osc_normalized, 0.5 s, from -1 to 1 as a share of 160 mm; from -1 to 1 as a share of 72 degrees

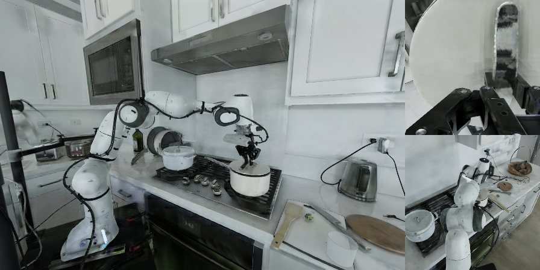R 669 -326 190, 24 3 -97, -7 100 1, 23. Camera 61 -819 459, 54 83 -16, 84 -55 -1

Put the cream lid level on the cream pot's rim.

[0.001, 0.002, -0.019, 0.000, 0.000, 0.000, 1.00]
